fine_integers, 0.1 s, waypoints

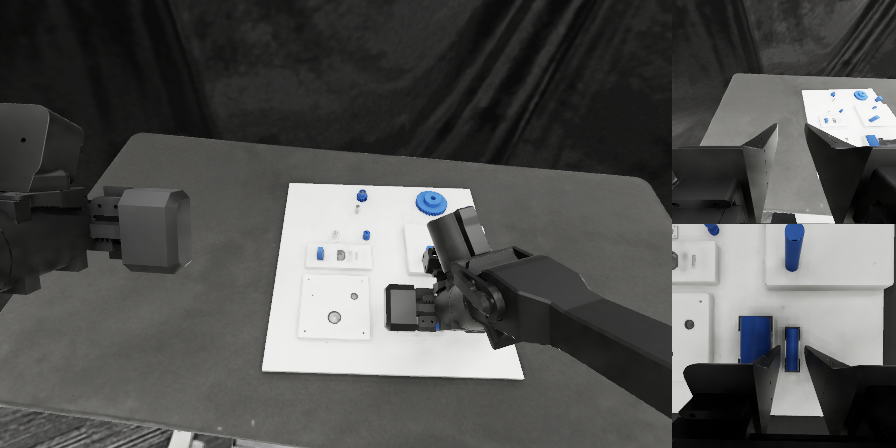R 391 -117 31, 35 2 -94, 5 -100 0, 27. L 351 249 283, 77 0 -63, 1 -100 1, 30. Camera 143 35 547, 62 3 -78, 8 -100 2
39101,-11685,3061,-30797,-810,-5574,2725,35060,24930,28336,28331,200,13410,3024

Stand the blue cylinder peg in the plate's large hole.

39125,-11712,3032,-30705,-819,-5584,2250,35088,24962,28259,28361,174,13410,2968
